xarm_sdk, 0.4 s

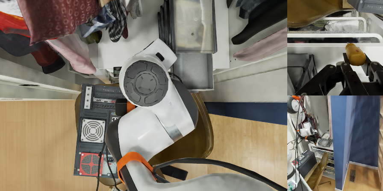R 471 320 73, 19 6 -98, -39 92 -2, 27. Camera 372 317 731, 5 -7 -100, 37 -93 8
arm.set_servo_cartesian([470.9, 319.7, 72.7, -178.8, 11.5, -157.0])
arm.set_gripper_position(257)

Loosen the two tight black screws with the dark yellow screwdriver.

arm.set_servo_cartesian([481.3, 328.5, 67.9, -179.9, 11.9, -157.2])
arm.set_gripper_position(0)
